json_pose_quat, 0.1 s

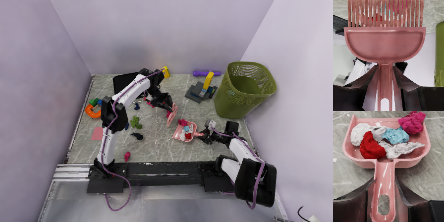R 192 -214 54, 42 81 -40, 89 -46 1, 26. L 303 -41 176, -29 -51 -81, 86 -52 1, 22. Camera -122 7 858, 52 -3 -86, -2 -100 2
{"right": {"position": [0.192, -0.214, 0.054], "rotation": [0.283, -0.712, -0.438, -0.471], "gripper": 0.026}, "left": {"position": [0.303, -0.041, 0.176], "rotation": [0.158, 0.829, 0.465, -0.266], "gripper": 0.022}}

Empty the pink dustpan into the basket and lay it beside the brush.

{"right": {"position": [0.198, -0.212, 0.079], "rotation": [0.278, -0.695, -0.409, -0.522], "gripper": 0.000}, "left": {"position": [0.302, -0.019, 0.177], "rotation": [0.156, 0.824, 0.478, -0.262], "gripper": 0.000}}
